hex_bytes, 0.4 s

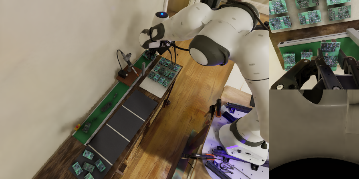R 118 842 776, -7 99 7, -69 0 -72, 32. Camera 993, 0 86 51, 100 0 0

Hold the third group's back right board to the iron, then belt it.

5FD82F8CE8017F8839FFD
